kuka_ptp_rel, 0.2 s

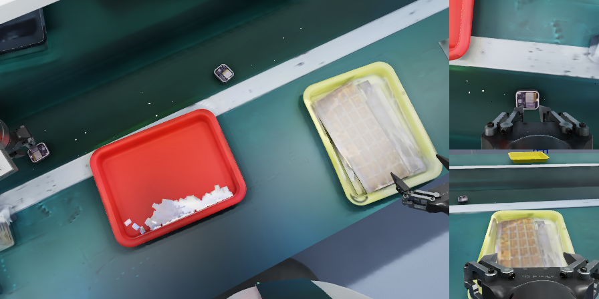R joints -117 71 71 135 27 -28 -30, 305 -341 135, 80 20 -56, 25 -97 1, 103. L joints 136 15 -84 -91 33 -37 49, 455 487 57, 16 8 -98, -44 90 0, 25. Camera 147 70 938, 28 -3 -96, -12 -99 0

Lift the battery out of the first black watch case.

L: PTP_REL {A1 0.89, A2 0.62, A3 0.29, A4 0.62, A5 0.30, A6 0.47, A7 -0.98}
L: GRIP(22.1)
